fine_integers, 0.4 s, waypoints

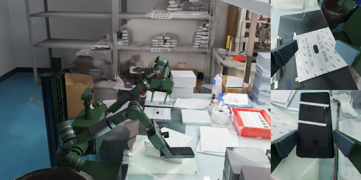R 621 -541 119, 56 9 -82, 16 -99 0, 75. L 543 107 108, -17 -65 -74, -97 26 0, 86. Base. Camera 618 -1776 873, -11 93 -34, 99 12 0
62070,-54062,11874,-29429,-2425,-9192,7477,54269,10658,10773,15162,-19798,5928,8573,0,0,0

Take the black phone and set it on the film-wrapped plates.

64007,-44143,13366,-28746,-5391,-9483,3405,54270,10658,10772,15150,-19809,5937,8600,0,0,-15
